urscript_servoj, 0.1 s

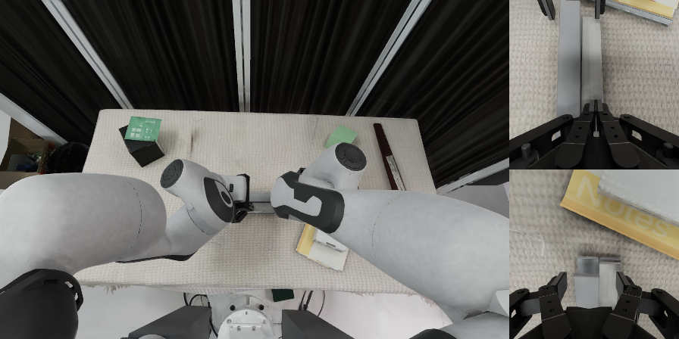R joints 4 16 8 -142 23 158 34, 461 -138 44, -1 18 -98, -100 -4 0, 58. L joints 14 23 -39 -141 -57 164 78, 428 8 37, 1 -50 -87, -100 -2 0, 1. Camera 234 -2 863, 36 0 -93, 4 -100 2
servoj([0.0705, 0.2711, 0.1375, -2.4845, 0.3941, 2.7517, 0.5857]) # right
rq_move(81) # right
servoj([0.2434, 0.3965, -0.6733, -2.4692, -0.9956, 2.8640, 1.3545]) # left
rq_move(252) # left

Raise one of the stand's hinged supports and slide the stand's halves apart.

servoj([0.0703, 0.2877, 0.1408, -2.4788, 0.3949, 2.7672, 0.5839]) # right
servoj([0.2488, 0.4448, -0.6776, -2.4502, -1.0196, 2.8941, 1.3807]) # left
rq_move(255) # left
